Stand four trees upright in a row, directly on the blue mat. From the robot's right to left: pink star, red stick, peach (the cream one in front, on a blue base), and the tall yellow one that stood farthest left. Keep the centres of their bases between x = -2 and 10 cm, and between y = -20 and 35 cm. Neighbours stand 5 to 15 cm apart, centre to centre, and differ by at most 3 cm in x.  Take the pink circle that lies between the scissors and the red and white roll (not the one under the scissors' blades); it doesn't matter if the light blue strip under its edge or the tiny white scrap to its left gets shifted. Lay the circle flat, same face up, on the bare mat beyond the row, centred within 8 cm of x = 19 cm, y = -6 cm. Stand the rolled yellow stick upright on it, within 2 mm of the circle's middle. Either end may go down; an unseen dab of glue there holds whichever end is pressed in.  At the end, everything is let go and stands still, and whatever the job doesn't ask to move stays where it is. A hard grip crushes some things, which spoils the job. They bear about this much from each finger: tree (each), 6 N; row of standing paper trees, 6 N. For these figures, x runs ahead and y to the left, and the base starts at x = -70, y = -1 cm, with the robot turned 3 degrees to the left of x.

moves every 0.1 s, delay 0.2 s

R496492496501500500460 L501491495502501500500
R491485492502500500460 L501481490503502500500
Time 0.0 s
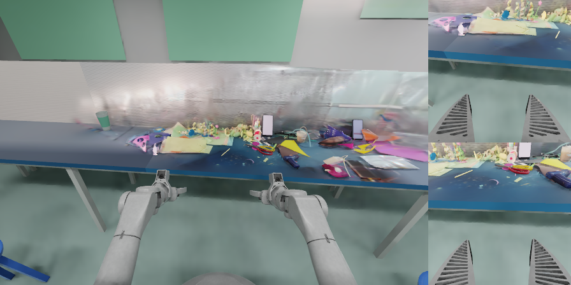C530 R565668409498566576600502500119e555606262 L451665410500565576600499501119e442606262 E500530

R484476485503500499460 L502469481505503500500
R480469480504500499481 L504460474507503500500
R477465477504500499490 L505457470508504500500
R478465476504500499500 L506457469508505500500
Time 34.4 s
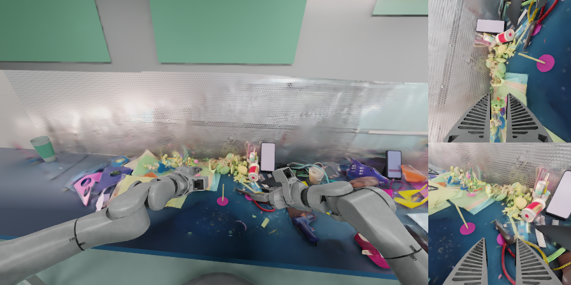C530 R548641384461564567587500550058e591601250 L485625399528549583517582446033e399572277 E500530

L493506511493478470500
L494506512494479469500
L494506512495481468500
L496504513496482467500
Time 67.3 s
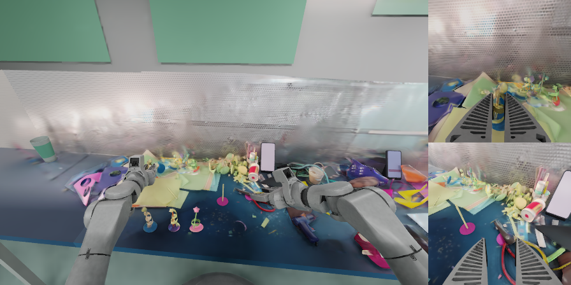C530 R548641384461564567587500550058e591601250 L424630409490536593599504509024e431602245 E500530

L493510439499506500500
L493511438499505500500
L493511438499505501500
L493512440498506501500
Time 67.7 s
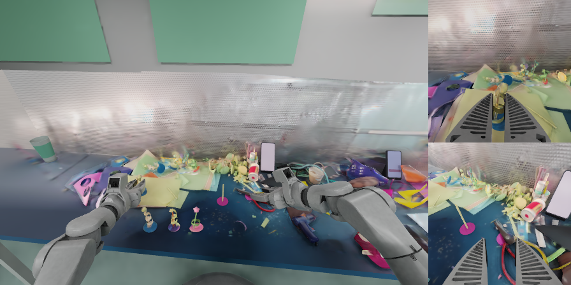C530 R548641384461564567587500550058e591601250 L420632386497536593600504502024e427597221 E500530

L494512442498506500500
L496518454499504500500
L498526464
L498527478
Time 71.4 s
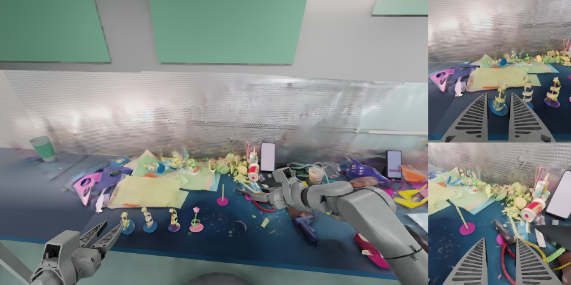C530 R548641384461564567587500550058e591601250 L416634341504537593600505493046e431574183 E500530

L501501498
L501501499
hold
hold
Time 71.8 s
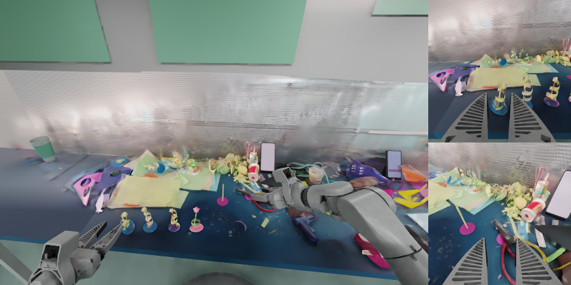C530 R548641384461564567587500550058e591601250 L416634341504537593600505493046e431574183 E500530

hold
hold
hold
hold
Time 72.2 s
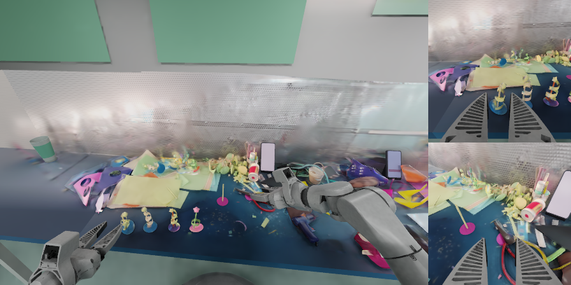C530 R548641384461564567587500550058e591601250 L416634341505537593600505493046e431574183 E500530

hold
hold
hold
hold
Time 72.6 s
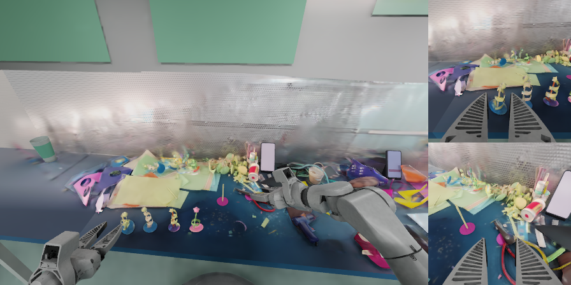C530 R548641384461564567587500550058e591601250 L416634341505537593600505493046e431574183 E500530

done
